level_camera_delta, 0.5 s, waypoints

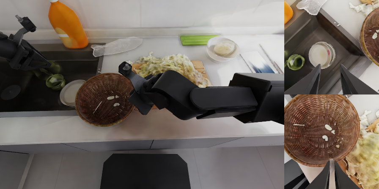R -25 371 201, -48 82 32, 57 2 82, 8. L -345 331 324, 35 87 35, 70 0 -71, 35. Base. Camera 489, 0 87 50, 100 0 0

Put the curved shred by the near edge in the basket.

R430534513496478492495 L500500500500500500501
